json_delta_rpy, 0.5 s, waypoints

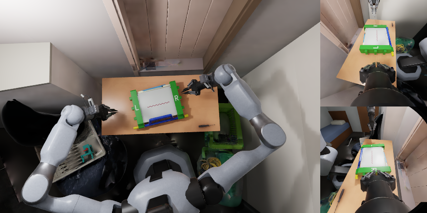R 483 -279 136, 6 65 -76, 100 -10 -1, 9. L 502 126 104, -3 -57 -82, -100 5 1, 7. Camera 284 -81 1363, 13 -4 -99, -31 -95 0

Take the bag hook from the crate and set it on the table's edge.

{"right": {"position": {"x": -83.1, "y": 133.1, "z": 15.7}, "rotation": {"roll": 3.4, "pitch": -0.8, "yaw": 1.0}, "grip": 0.51}, "left": {"position": {"x": -75.6, "y": 159.2, "z": -6.1}, "rotation": {"roll": 9.6, "pitch": -0.3, "yaw": 2.6}, "grip": 0.32}}
